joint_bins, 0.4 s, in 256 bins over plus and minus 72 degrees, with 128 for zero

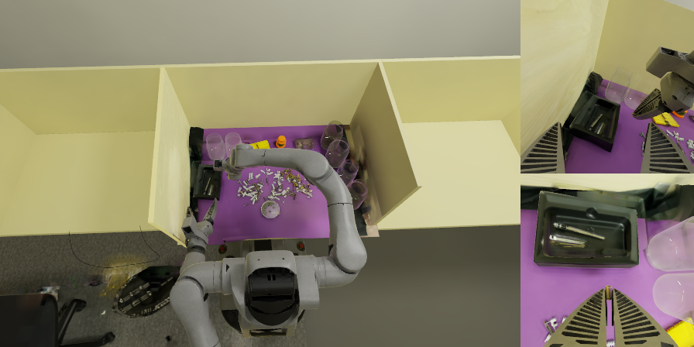R joints 26 -1 -107 -79 75 -59 10, 539 154 69, 27 21 -94, 96 -8 26, 8. L joints 142 -18 -10 -168 -17 31 -11, 348 265 157, 92 1 -39, 14 -94 30, 119. Camera -121 33 1352, 46 -2 -89, -4 -100 0

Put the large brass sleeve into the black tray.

125 146 126 150 120 133 137 8 128 128 128 128 128 128 128 253
